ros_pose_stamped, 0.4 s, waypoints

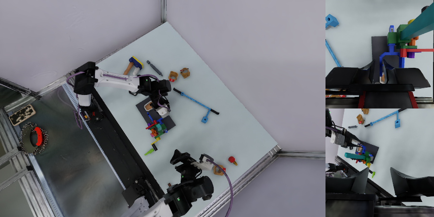R 279 -241 192, 58 57 -58, 35 -82 -45, 71. L 338 4 81, -4 -71 -70, -100 7 -2, 25. Camera 217 -169 955, 15 21 -97, 81 -59 0
right_pose: {position: {x: 0.2791, y: -0.2408, z: 0.1917}, orientation: {x: -0.885, y: -0.082, z: -0.356, w: 0.288}}
right_gripper: {position: 0.0706}
left_pose: {position: {x: 0.3382, y: 0.0040, z: 0.0808}, orientation: {x: 0.628, y: -0.676, z: 0.269, w: 0.276}}
left_gripper: {position: 0.0247}

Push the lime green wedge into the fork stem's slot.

right_pose: {position: {x: 0.2793, y: -0.2410, z: 0.1914}, orientation: {x: -0.885, y: -0.082, z: -0.356, w: 0.288}}
right_gripper: {position: 0.0710}
left_pose: {position: {x: 0.3130, y: 0.0481, z: 0.1321}, orientation: {x: 0.602, y: -0.716, z: 0.245, w: 0.254}}
left_gripper: {position: 0.0252}
